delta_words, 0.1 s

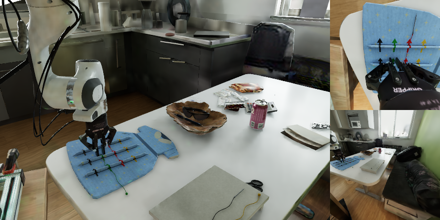R -240 551 775, 0 100 -1, 85 1 53, 20. Camera 572, 0 44 90, 100 0 0

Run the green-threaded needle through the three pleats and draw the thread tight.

R down 3 away 1 tipaway 0 close 1
